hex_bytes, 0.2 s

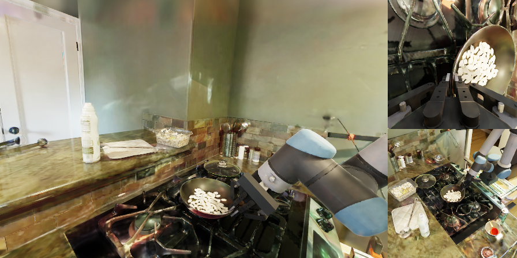R 144 319 418, -39 85 35, -62 -52 58, 6. Camera 414, 1 19 98, 100 -7 0

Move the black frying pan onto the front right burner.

7EB8587718027EC822FFB
